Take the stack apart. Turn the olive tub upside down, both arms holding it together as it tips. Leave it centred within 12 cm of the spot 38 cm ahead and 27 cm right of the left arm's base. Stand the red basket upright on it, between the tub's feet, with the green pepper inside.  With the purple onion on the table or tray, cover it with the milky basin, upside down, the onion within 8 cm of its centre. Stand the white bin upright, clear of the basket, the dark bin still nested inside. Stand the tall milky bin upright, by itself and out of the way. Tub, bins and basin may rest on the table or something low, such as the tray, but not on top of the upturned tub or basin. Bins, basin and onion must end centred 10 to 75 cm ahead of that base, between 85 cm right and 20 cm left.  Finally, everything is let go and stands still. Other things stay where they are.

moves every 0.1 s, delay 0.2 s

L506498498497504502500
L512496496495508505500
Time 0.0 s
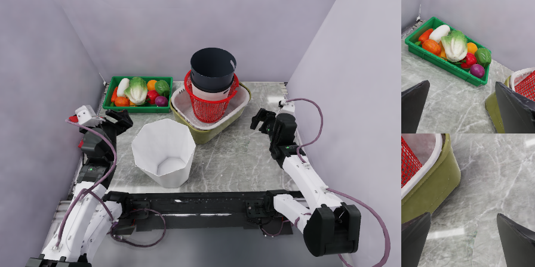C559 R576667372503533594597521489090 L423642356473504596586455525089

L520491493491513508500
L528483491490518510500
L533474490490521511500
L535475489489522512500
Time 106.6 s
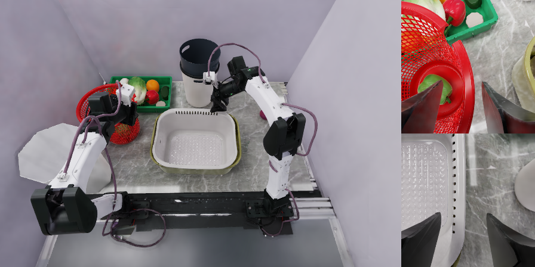C559 R515664385422563502503500600063 L431661374521550584594514469053

L499499502
hold
R502501501
R502502501 L499502499
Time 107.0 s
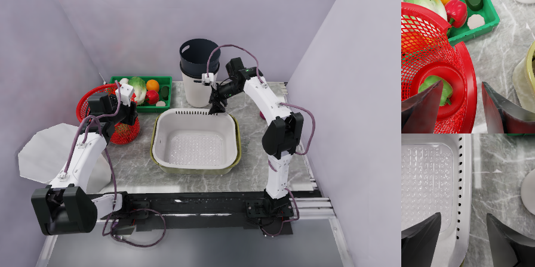C559 R514664384421561499501503600063 L431661375520548585594514470053

R502501501 L499502499
R502501501 L499502499
R502501501 L499502499
R501501501 L499502499
R501502501 L500502499
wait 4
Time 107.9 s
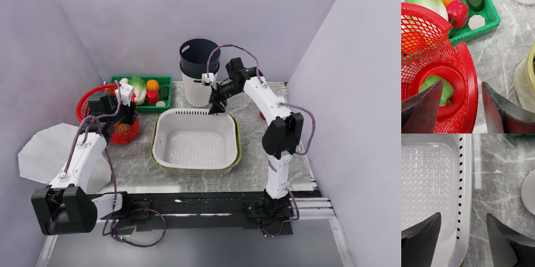C559 R514664384421561499501503600063 L430661375519548586595514471053

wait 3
R496508500500501494500 L500487495
R492513499500501490500 L499475491
R492513500500501490500 L498472492
R488515499500500489500 L498457494504500500500
R488511500501501490500 L497453495506500500500
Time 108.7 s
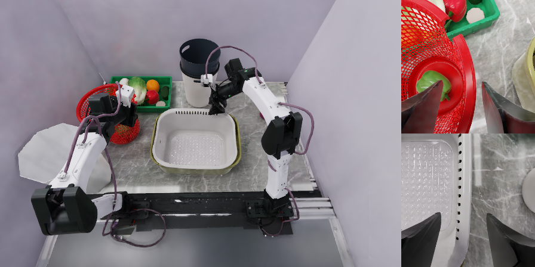C559 R512668383424565498500504600063 L430662372519553583595512470053

R490508502502502491500 L497455494505500500500
R491506502502503492500 L497461495504501500500
R492505503502503495500 L498470496504501500500
R493504505502503497500 L499477498504501500500
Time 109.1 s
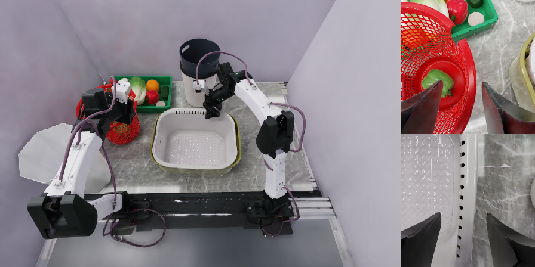C559 R509673382430571496499504600063 L430653371519551584595513471053

R493503506502503498500 L500481499504502500500
R492505505502502498500 L501480501505502500500
R492508504 L501479501506502500500
R491508503 L501478502506502500500
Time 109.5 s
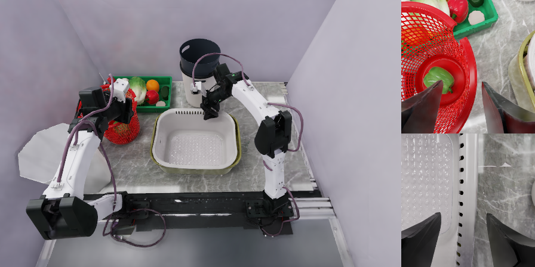C559 R508674382431573497500504600063 L429653370518553583595512471053

R492508502 L500479502506501500500
R494506502 L500483502505501500500
R496504502 L500491501
R497502502
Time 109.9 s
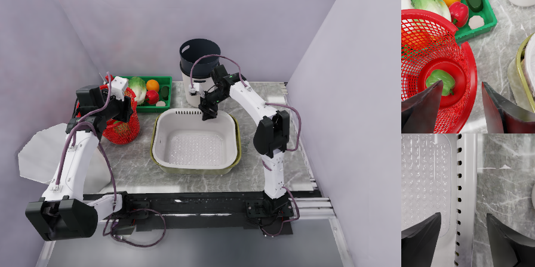C559 R506677383432573497500503600063 L429648370519549585595513471053

R497501502 L500501501
R498501501 L500502501
R498501501 L500502501
R498501501 L500502501
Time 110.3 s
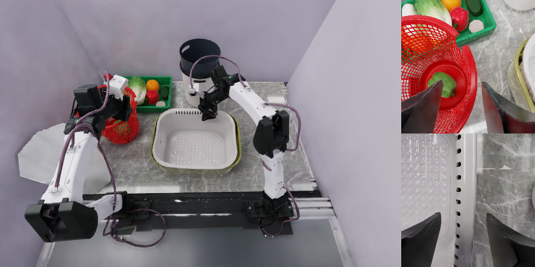C559 R506677383432573498500503600063 L429647370520548585595513471053

R498501501 L500502501
L500502501
L500502501
L500502501
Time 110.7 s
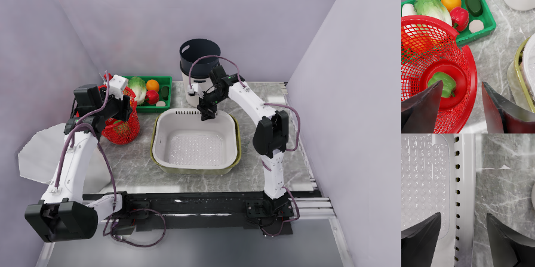C559 R505677383432574499501502600063 L429647370520548585595513471053

L500502501
L500502501
L500502501
L500501501
L499502501
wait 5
R500499500500500501460
R500499500500500501460
R500499500500500501460
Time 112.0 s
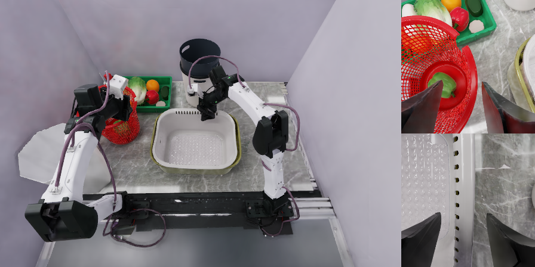C559 R505678383433574499501503600057 L429647370520548585595513471053

R500499500500500501475
R500499500500500501477
R500499500501499501477
R500499500501499501477
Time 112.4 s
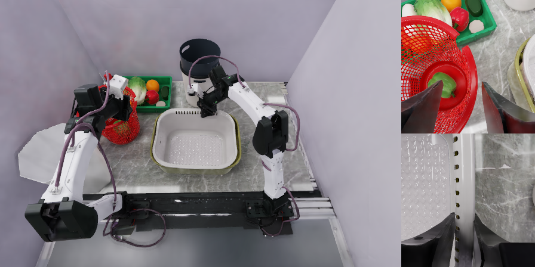C559 R505677383433574499502503600024 L429647370520548585595513471053

R500484499505499500490
R499470498510499500490
R499452497516499500490
R499435495521499500490
R499421492526500500490
R499415488528500500490
R499416483528499500490
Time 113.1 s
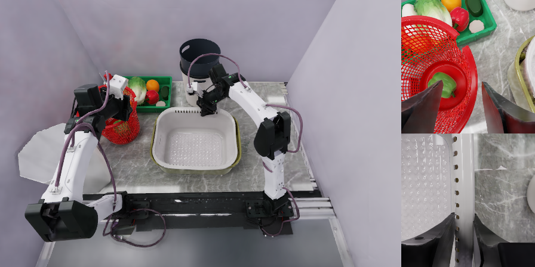C559 R505672382433574504502497600023 L429647370520548585595513471053

R500416484530500501490
R503430493526501502490
R505429492528502502490
R504426490529501503490
